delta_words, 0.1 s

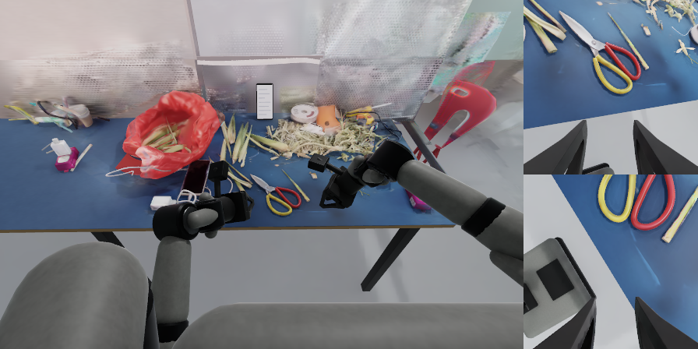R 173 558 439, -38 91 16, 50 6 86, 31. L -45 532 410, 44 62 65, 88 -44 -18, 37. Base. Camera 680, 0 72 70, 100 0 0

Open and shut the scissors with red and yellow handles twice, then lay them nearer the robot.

R right 0 close 1 L right 0 tipaway 0 open 1 B509504500
